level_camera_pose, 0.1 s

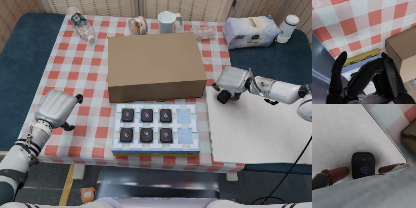R 282 685 446, 0 100 0, -72 0 69, 47, tips -5 88 130, -13 126 157, -17 76 90, -33 82 79, -47 83 64. L -244 616 314, 45 88 16, 20 -27 94, 74, tips 30 82 134, 44 144 144, 33 86 79, 49 84 69, 60 88 52. Camera 723, 2 87 50, 100 -2 0
R570671361500600500428500569047t500500500i500500500m500500500r500500500l500500500 L439654329545588516520473594074t500500500i500500500m500500500r500500500l500500500

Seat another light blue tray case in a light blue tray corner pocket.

R570673361500600500428500569054 Li500501500
